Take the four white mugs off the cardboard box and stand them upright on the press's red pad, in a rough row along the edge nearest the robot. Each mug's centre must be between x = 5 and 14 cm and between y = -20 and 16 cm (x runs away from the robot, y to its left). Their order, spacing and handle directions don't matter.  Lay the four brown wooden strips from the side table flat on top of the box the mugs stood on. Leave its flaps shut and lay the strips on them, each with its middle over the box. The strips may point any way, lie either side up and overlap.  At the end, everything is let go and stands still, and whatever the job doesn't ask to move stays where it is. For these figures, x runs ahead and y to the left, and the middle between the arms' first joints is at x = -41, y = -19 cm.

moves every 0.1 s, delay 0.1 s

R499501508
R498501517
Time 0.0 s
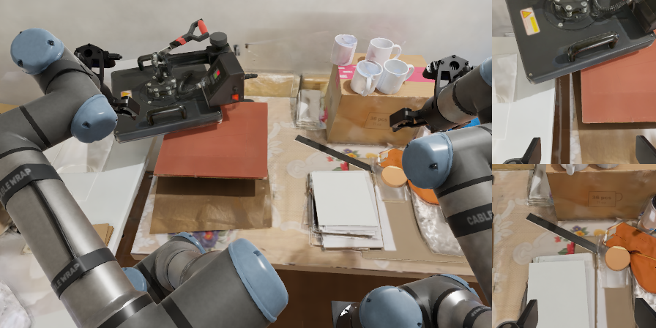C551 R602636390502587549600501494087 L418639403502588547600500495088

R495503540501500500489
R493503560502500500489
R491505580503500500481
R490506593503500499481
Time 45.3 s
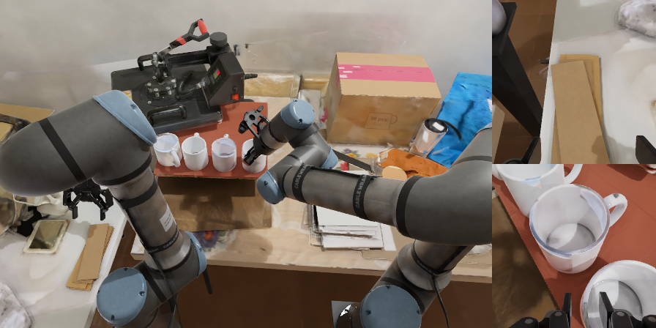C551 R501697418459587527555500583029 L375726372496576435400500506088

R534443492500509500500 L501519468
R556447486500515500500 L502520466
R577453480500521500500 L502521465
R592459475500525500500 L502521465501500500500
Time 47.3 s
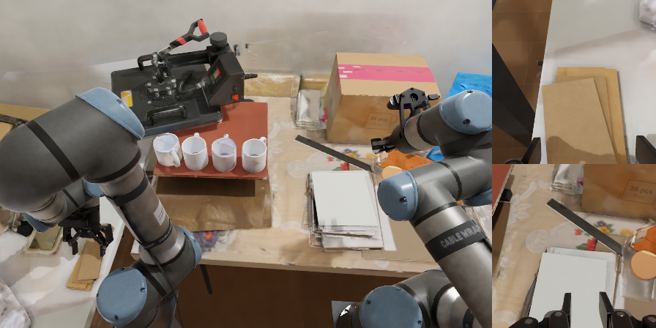C551 R592657392495587550599500511029 L375743351496577436400500506088

R503497499
R502497499
R501498499
hold
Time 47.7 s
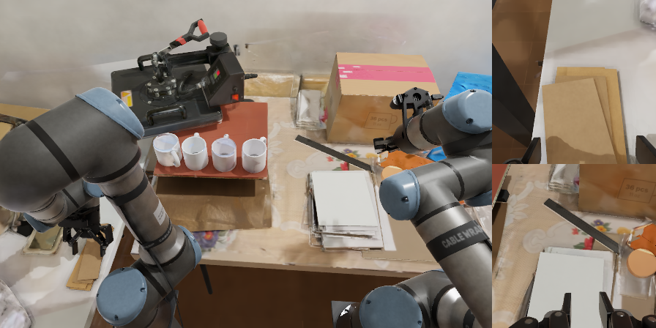C551 R593656391495587550599500510029 L375743351496577436400500506088

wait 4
L501500500500501499500
L501501500500502499500
L502502500
L501503500
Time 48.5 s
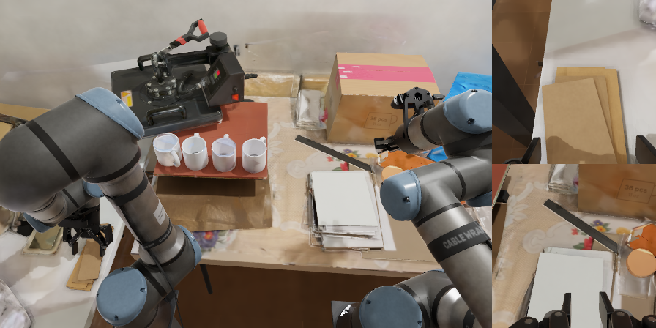C551 R593656391495587550599500510029 L375743351496577436400501507088

L501503500
L500504500
L500504500
L500504500
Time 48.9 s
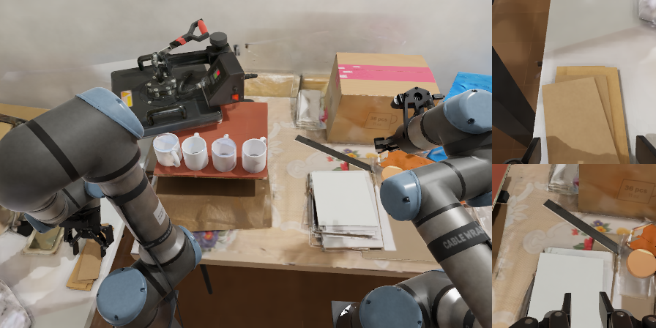C551 R593656391495587550599500510029 L375743351495577436400501508088

L500504500
L500504500
L500504500
L500504500
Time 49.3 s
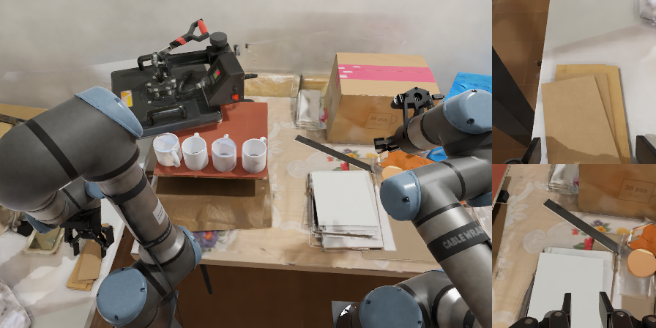C551 R593656391495587550599500510029 L375744351495577436400501508088

L500504500
L500504500
L500504500
L500504500
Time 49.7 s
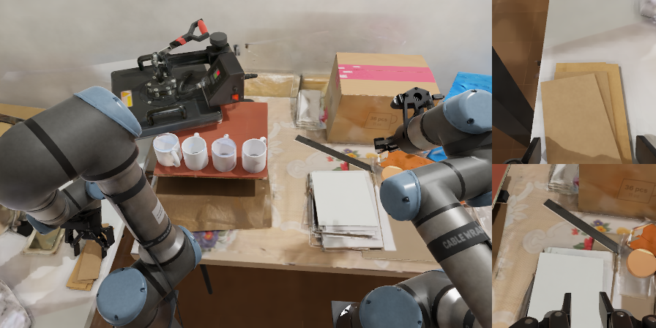C551 R593656391495587550599500510029 L375745351495577436400501508088

L500503500
L500503500
L500503500
L500503500
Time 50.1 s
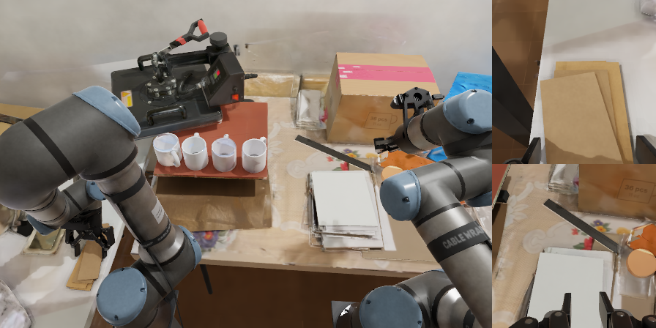C551 R593656391495587550599500510029 L375746351495577436400501508088

L500503500
L500502500
L500502500
L500502500
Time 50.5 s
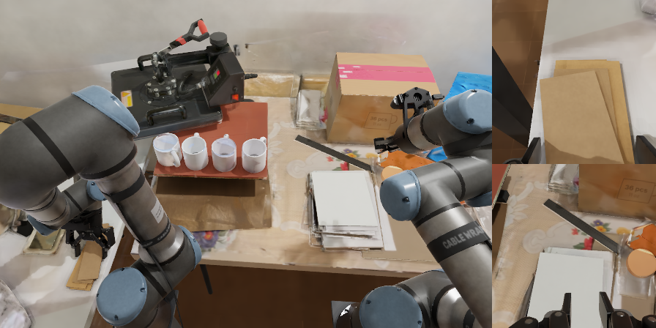C551 R593656391495587550599500510029 L375747351495577436400501508088

L500503500
L500503500
L500500500
hold
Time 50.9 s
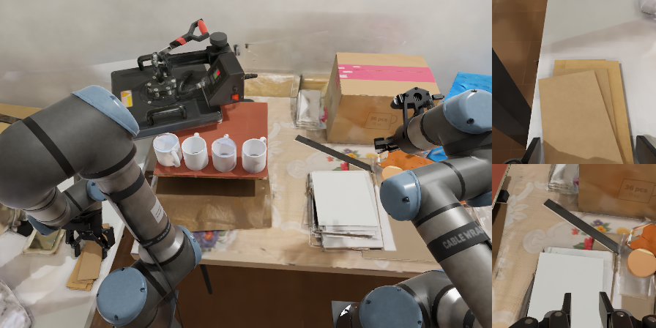C551 R593656391495587550599500510029 L375747350495577436400501508088

L500499500
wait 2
L499498500500500500494
L499496500500500500494
L501496500500500500487
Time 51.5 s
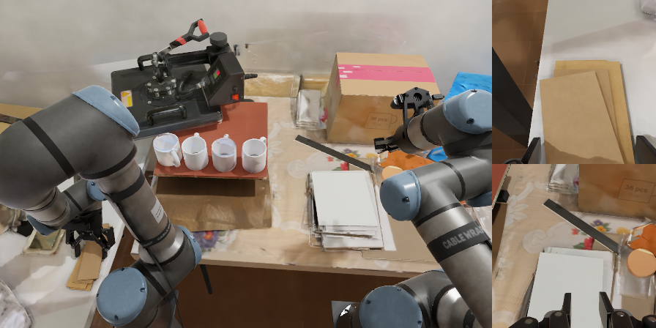C551 R593656391495587550599500510029 L375746350495577436400501508088

L503497500500500500487
L503498500500501500485
L503499500500501500486
L502500500500511500492
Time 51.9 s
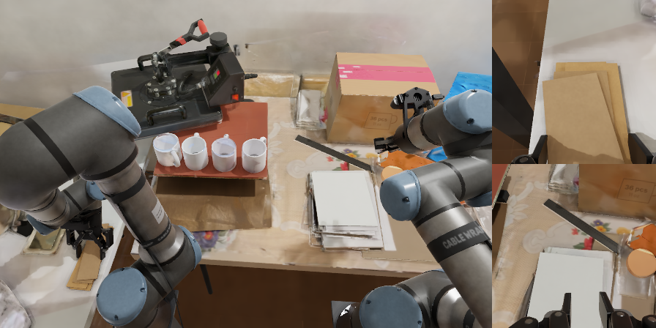C551 R593656391495587550599500510029 L376745350495577436400501509074

L500500500500521500493
L499500500500521500500
L500500500500517500500
L500500500500510500507
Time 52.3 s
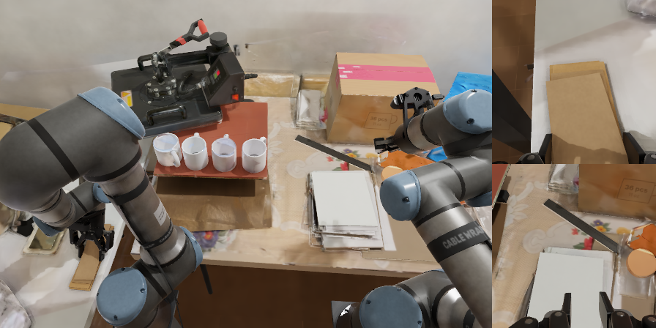C551 R593656391495587550599500510029 L376745350486577438403501523068

L500500500500505501507
L501501500500492501507
L501501500500481501507
L502501500500480500500
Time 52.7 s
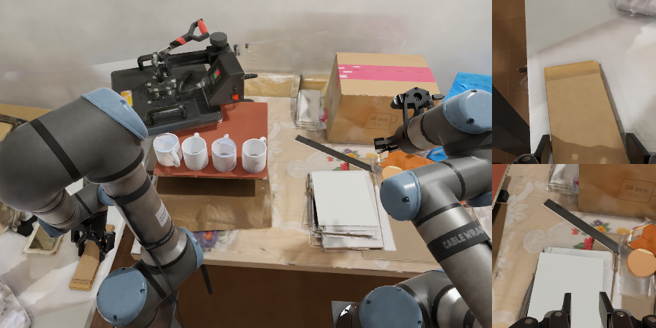C551 R593656391495587550599500510029 L376745350485577438403500523075

L501501500500484500500
L501501500500490500500
L501500500500495500500
L500501500
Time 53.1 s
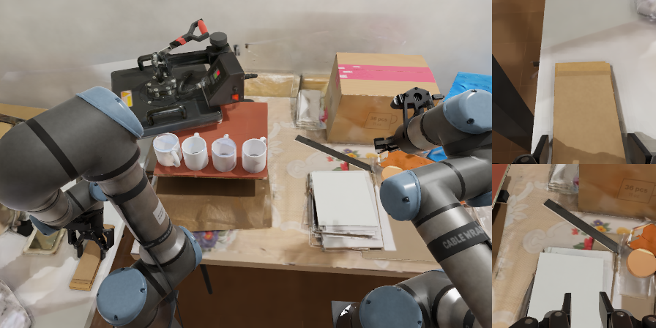C551 R593656391495587550599500510029 L376745350493577437401500511075

hold
hold
hold
hold
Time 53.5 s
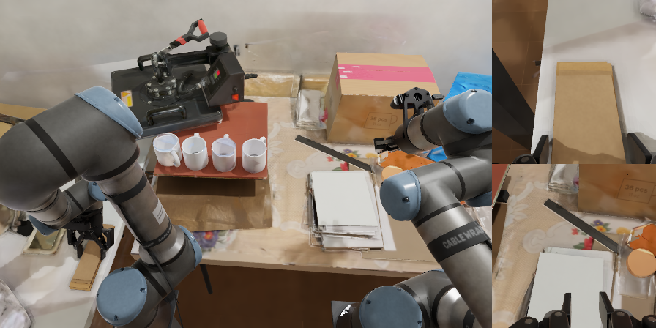C551 R593656391495587550599500510029 L376746350494577436400500509075

hold
hold
L500499500
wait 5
L501499500
L501498499
hold
hold
hold
hold
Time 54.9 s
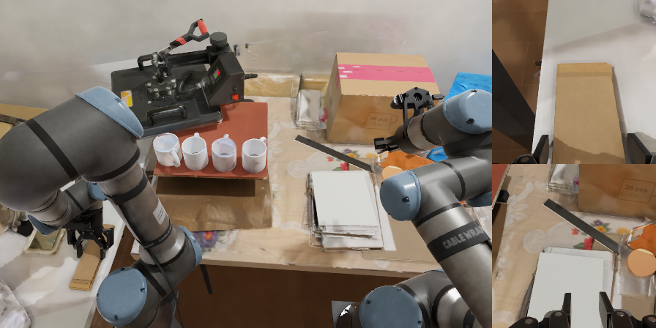C551 R593656391495587550599500510029 L376745350494577437400500510075

hold
L500501500
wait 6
L500500500500500500482
L500500500500500500482
L500500500500500500477
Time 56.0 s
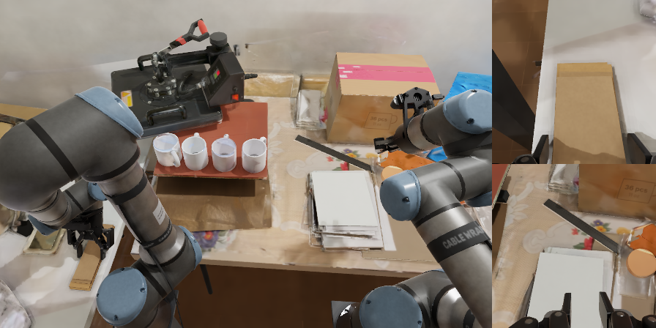C551 R593656391495587550599500510029 L376745350494577436400500510075

L500500500500500500477
L500500500500500500488
L500500500500500500488
L500492501500500500464
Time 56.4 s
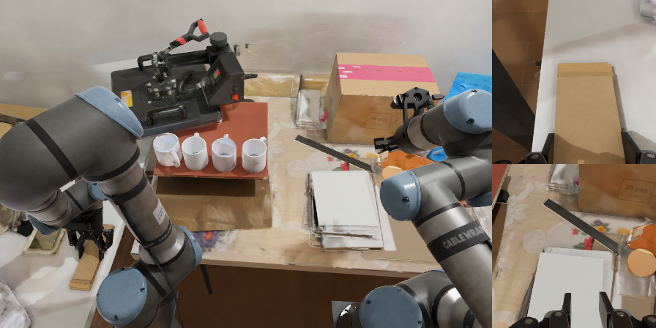C551 R593656391495587550599500510029 L376745350494577436400500510064

L500483501500500500464
L500468512500500500460
L500455524500500500460
L501453540500500500460
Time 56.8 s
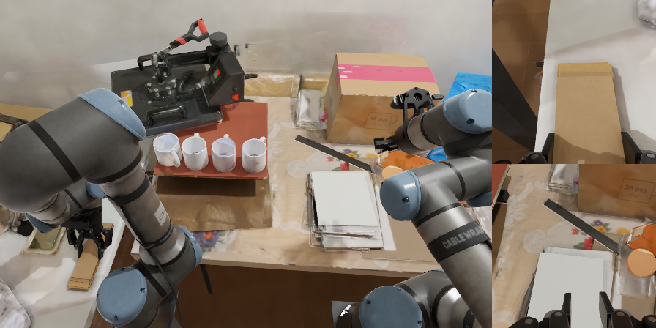C551 R593656391495587550599500510029 L376741352494577436400500510064

L502454552
L502463549
L502471543
L501481530
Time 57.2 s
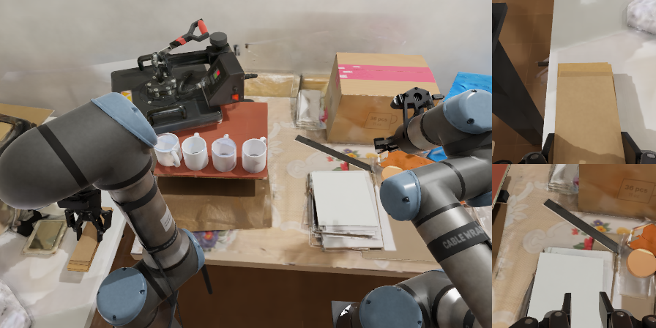C551 R593656391495587550599500510029 L377730363494577436400500509064

L501489518
L501494510
L500497505
L500498503
